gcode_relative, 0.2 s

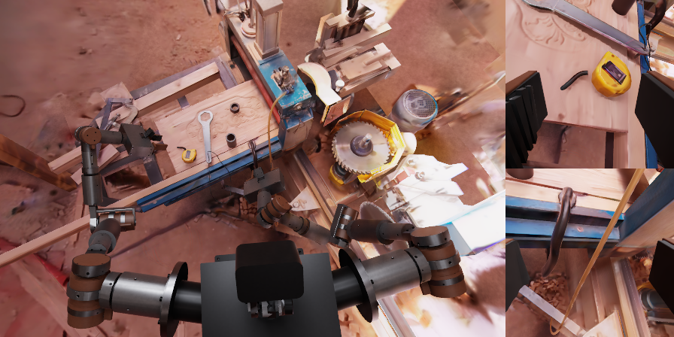R 399 -38 111, 78 -7 -62, 20 -91 36, 72. L 546 359 122, 14 -72 -68, -84 -45 31, 51. Camera -2 21 1291, 33 -1 -94, -8 -100 -1

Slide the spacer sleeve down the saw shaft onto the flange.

T1 G91 G1 X30.9 Y32.5 Z5.8 A7.7 B-0.5 C5.0 S72.0
T2 G91 G1 X0.0 Y0.0 Z0.0 A0.0 B0.0 C0.0 S50.9
